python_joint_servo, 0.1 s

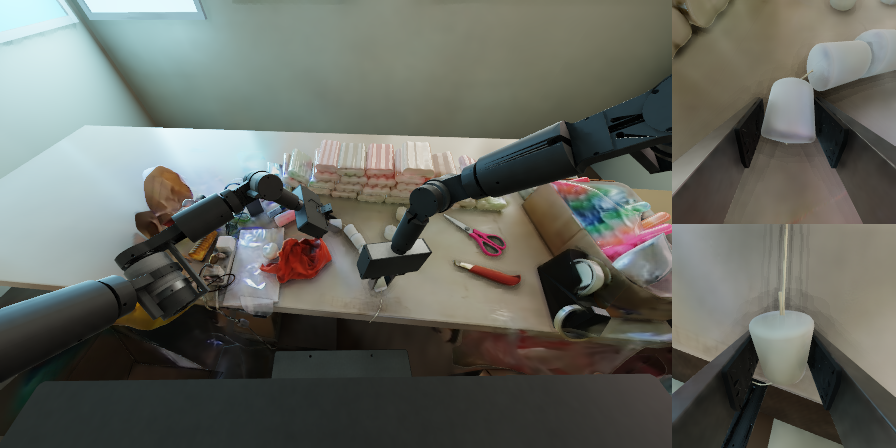R joints 10 94 118 74 -29 35 23, 392 -110 27, -10 16 -98, 21 -96 -18, 36. L joints -136 -99 142 -52 -54 57 38, 605 15 21, 14 -63 -77, -97 -22 1, 39. Torso joints 496. Base. Head 0 52. Camera 150 1 613, 61 1 -79, -1 -100 -2
right.servo_j([0.169, 1.645, 2.056, 1.290, -0.513, 0.612, 0.399])
right.gripper.move(0.036)
left.servo_j([-2.380, -1.728, 2.484, -0.916, -0.947, 0.997, 0.668])
left.gripper.move(0.039)
torso.move(0.496)
base.move(0.000, 0.000, 0.000)
head.move(0.000, 0.906)

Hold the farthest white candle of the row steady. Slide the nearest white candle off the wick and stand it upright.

right.servo_j([0.192, 1.644, 2.048, 1.345, -0.516, 0.578, 0.424])
right.gripper.move(0.032)
left.servo_j([-2.394, -1.709, 2.522, -0.912, -0.982, 0.977, 0.658])
left.gripper.move(0.035)
